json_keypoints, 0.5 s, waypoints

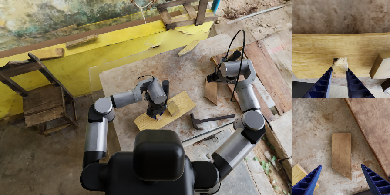R 528 -411 132, 29 -4 -96, -13 -99 0, 91. L 332 -51 55, -16 -5 -99, 51 -86 -4, 32. Camera 20 1 1140, 37 2 -93, 1 -100 -1
{"right": {"points": [492.8, -406.6, 246.3, 535.2, -356.6, 131.6, 520.6, -466.4, 131.8]}, "left": {"points": [351.2, -44.4, 173.3, 345.2, -73.0, 54.1, 318.7, -28.4, 56.0]}}

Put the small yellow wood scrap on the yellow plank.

{"right": {"points": [492.9, -407.8, 241.8, 535.7, -351.4, 127.1, 520.5, -473.4, 127.3]}, "left": {"points": [351.4, -43.8, 171.2, 352.8, -85.0, 51.7, 311.9, -17.1, 54.2]}}
